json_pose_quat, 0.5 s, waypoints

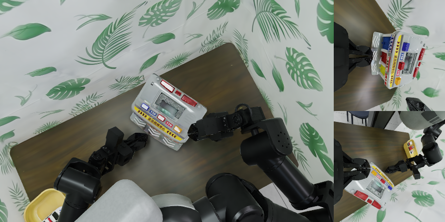R 197 -250 203, 17 56 -81, 96 -28 1, 0. L 274 -108 55, 8 -74 -67, -89 -36 29, 0. Camera 178 -153 1283, 11 -6 -99, -48 -87 0
{"right": {"position": [0.197, -0.250, 0.203], "rotation": [0.183, -0.761, -0.570, -0.249], "gripper": 0.000}, "left": {"position": [0.274, -0.108, 0.055], "rotation": [0.325, 0.789, -0.463, 0.242], "gripper": 0.000}}

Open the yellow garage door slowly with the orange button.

{"right": {"position": [0.191, -0.249, 0.201], "rotation": [0.183, -0.754, -0.584, -0.240]}, "left": {"position": [0.266, -0.117, 0.048], "rotation": [0.328, 0.784, -0.475, 0.229]}}
